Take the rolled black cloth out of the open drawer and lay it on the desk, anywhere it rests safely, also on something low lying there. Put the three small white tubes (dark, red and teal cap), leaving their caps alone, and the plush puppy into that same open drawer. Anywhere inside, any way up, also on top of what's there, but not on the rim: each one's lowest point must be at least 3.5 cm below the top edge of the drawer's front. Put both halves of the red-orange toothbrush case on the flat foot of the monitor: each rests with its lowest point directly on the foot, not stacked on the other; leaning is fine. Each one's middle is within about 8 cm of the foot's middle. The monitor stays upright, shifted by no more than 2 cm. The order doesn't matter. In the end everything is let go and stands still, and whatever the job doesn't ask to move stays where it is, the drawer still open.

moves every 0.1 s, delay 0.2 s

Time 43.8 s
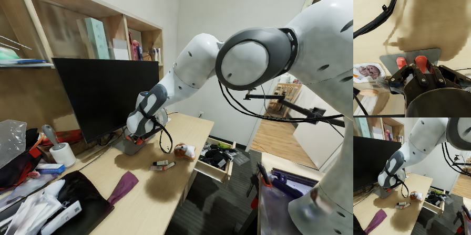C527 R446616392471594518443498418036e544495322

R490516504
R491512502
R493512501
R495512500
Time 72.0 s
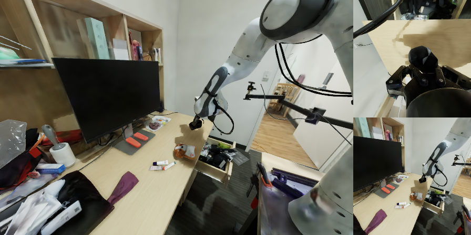C527 R540607438484592537454526415052e583470344

R498519511501504501490
R500517510501503501490
R500513509501503501490
R499512508500503501490
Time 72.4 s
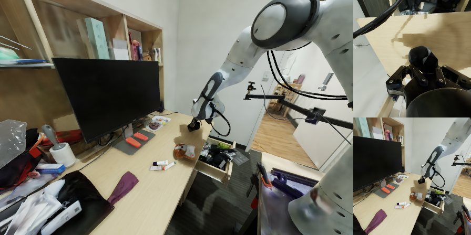C527 R538612440484591537453526416052e580475346

R499512508500503501490
R499513508500503501490
R499512508500503501490
R499510507501503501490
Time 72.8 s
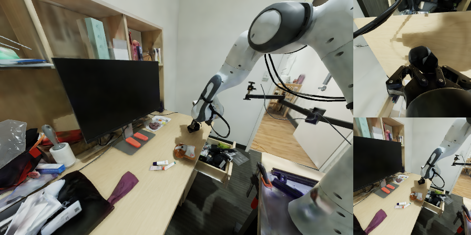C527 R538614440484591537453526416052e579477347

R499507507501503501490
R500505507501503501537
R499504507500503501537
R499504507500503501537
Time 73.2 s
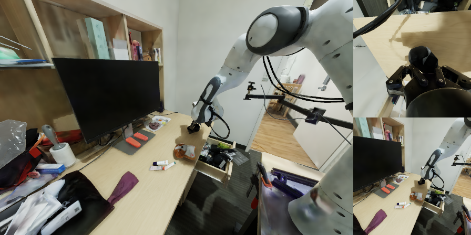C527 R538616440484591537453526416052e579478348

R500504505500502501528
R500504503500501500519
R500503501500501500509
hold
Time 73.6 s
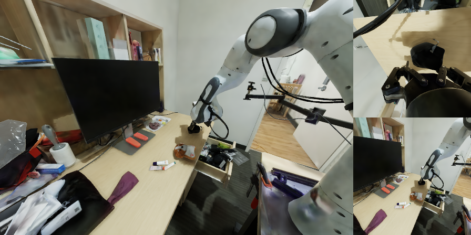C527 R538617442484591538451526417083e579479349

hold
hold
hold
hold
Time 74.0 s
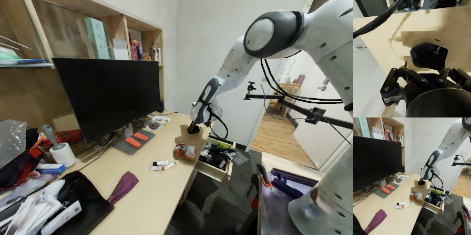C527 R538618442484591538450526417088e578480349

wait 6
R502491495
R504482492
R507463484499498499500
R510445476498496498500
R506443462496489496461
R501448449493482493461
R494466441492479491463
